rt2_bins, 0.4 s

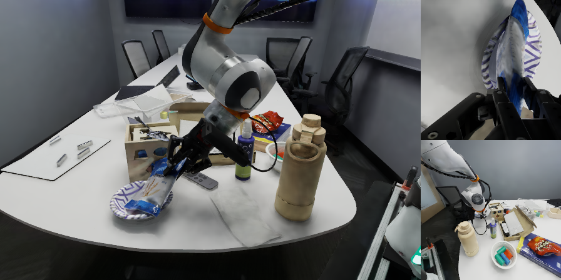R 512 234 93, 37 54 -75, 37 66 66, 25. Camera 78 566 448, 61 -67 -43, -73 -68 2

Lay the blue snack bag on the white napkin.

0 119 132 144 128 128 128 180
